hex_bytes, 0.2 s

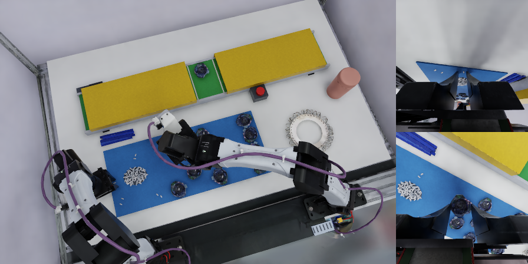R -61 978 255, -40 78 48, 74 -4 68, 54. L -282 1035 136, 2 100 -2, -48 3 87, 21. Camera 1052, 0 96 29, 100 0 0

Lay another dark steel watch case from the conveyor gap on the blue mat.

71B6918758508347EFD92800800800800800800C18
